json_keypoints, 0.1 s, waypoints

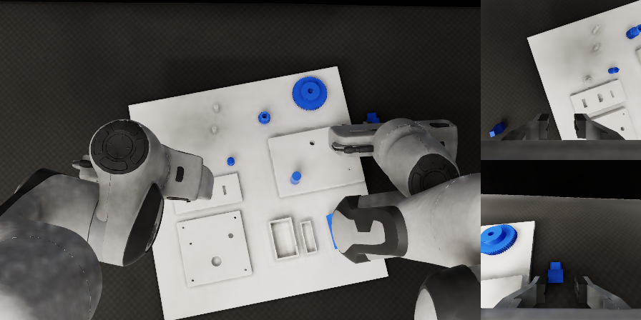R 575 -211 29, 51 4 -86, 6 -100 -1, 32. L 461 176 88, 2 -1 -100, -14 -99 0, 30. Camera 276 35 1121, 21 0 -98, 0 -100 0
{"right": {"points": [514.2, -216.1, 132.9, 573.3, -185.4, 29.8, 576.6, -236.9, 29.2]}, "left": {"points": [459.5, 176.6, 208.3, 458.0, 151.2, 88.4, 464.9, 200.6, 88.3]}}

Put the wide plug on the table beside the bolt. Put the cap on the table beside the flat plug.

{"right": {"points": [513.2, -213.4, 133.0, 574.3, -180.6, 31.4, 579.2, -233.7, 31.3]}, "left": {"points": [491.0, 95.6, 198.3, 485.4, 71.3, 78.3, 497.4, 120.5, 78.4]}}
